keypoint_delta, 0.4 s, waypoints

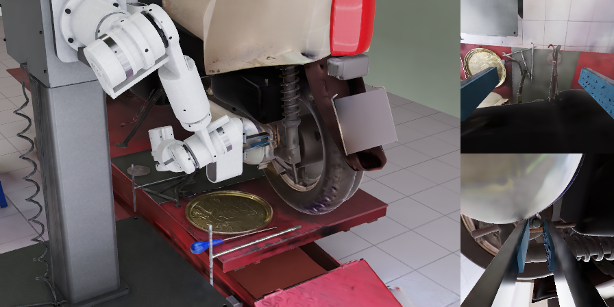R 93 745 1768, 80 3 60, 0 -100 5, 15. L -305 611 2080, -2 100 -4, -58 2 81, 94. Camera 1036, 0 41 91, 100 0 0

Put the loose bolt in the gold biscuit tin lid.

R500500500500486501500514499
